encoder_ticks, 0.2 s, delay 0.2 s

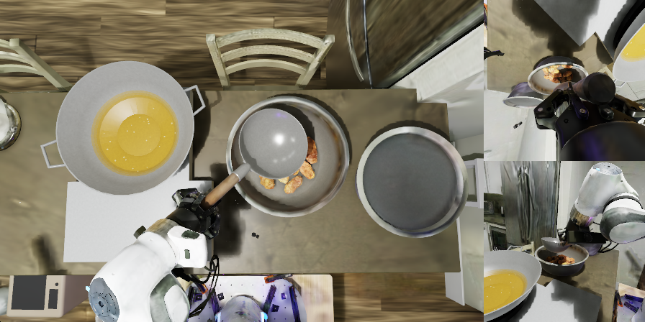R joints -20 -45 37 -148 -4 131 66, 433 67 278, 43 -39 -82, 75 66 8, 31. Camera 454 -13 1011, 10 1 -99, -1 -100 -1
1823,1531,2471,360,1999,3539,2800,31

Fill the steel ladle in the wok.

1907,1489,2211,329,2146,3547,2658,0
